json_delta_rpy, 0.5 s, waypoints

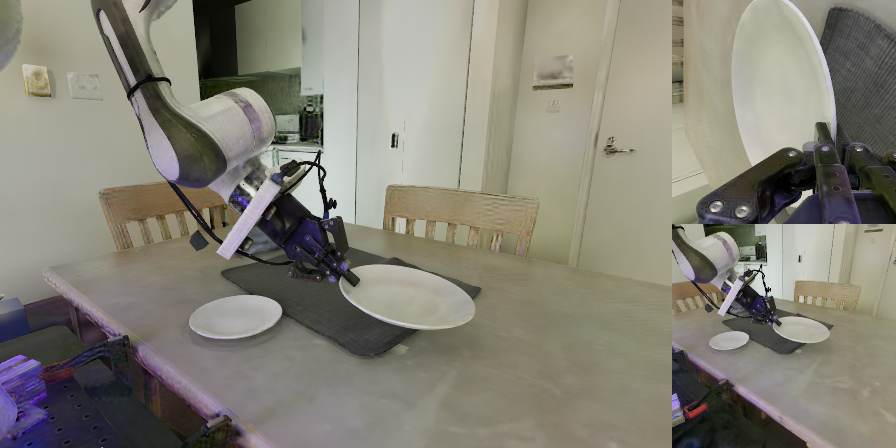R 463 -83 69, 27 -73 -62, -23 58 -78, 6. Camera 30 -423 296, 74 63 -24, 65 -76 0

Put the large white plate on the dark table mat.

{"arm": {"position": {"x": 40.8, "y": 134.0, "z": 5.7}, "rotation": {"roll": 0.0, "pitch": -0.5, "yaw": 21.0}, "grip": 0.00}}
